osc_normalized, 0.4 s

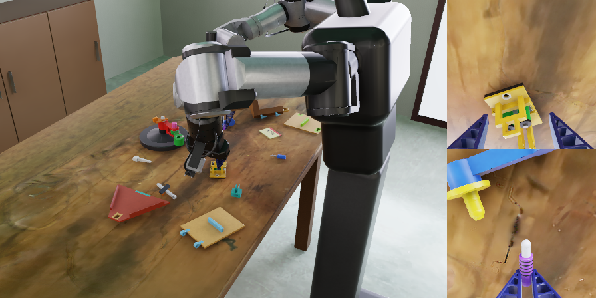R 408 -93 49, 1 4 -100, -92 -40 -2, 10. L 321 163 65, 12 -29 -95, 99 13 9, 52. Camera -241 1130 788, 40 -76 -51, -88 -47 0

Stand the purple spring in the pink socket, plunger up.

[-0.027, 0.057, 0.062, 0.124, -0.083, 0.415, 1.00, 0.033, -0.113, 0.106, -0.059, -0.160, -0.402, 0.11]
